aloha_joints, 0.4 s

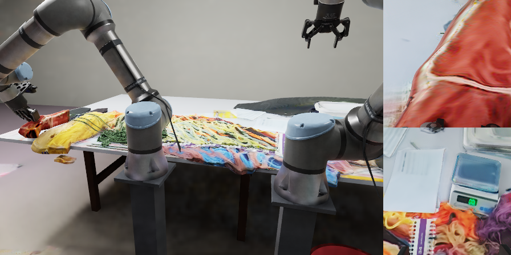R joints -73 -54 -112 -78 81 15, 372 -317 419, 46 -2 -89, -1 -100 2, 88. L joints 8 -122 -91 -67 61 107, 175 897 80, 49 -7 -87, -12 -99 1, 32. Camera -728 -120 425, 92 26 -31, 27 -96 0
[0.139, -2.124, -1.580, -1.164, 1.070, 1.860, 0.36, -1.267, -0.937, -1.959, -1.361, 1.417, 0.265, 1.00]

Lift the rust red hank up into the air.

[0.138, -2.079, -1.539, -1.243, 1.071, 1.860, 0.00, -1.267, -0.937, -1.959, -1.361, 1.417, 0.265, 1.00]
